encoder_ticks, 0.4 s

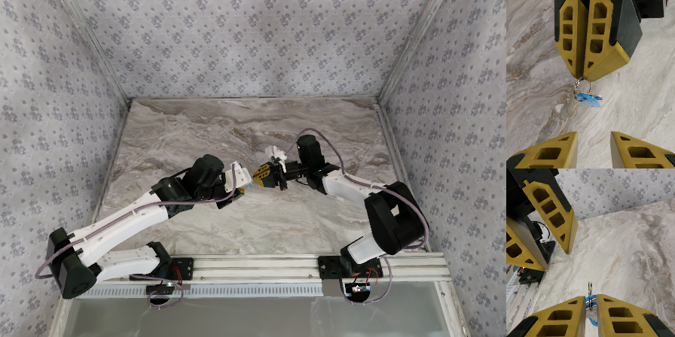R joints 28 86 43 14 -64 -12, 238 -8 180, -9 97 -21, 97 3 -24, 5. L joints -51 63 52 -32 4 18, 203 48 194, 42 -60 -68, -89 -42 -19, 20. Camera -177 0 947, 51 0 -86, -1 -100 -1
2361,3021,2536,2207,1314,1910,5,1464,2761,2634,1688,2093,2256,20

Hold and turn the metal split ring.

2358,3023,2542,2189,1307,2389,0,1373,2635,2473,1852,1954,2045,20
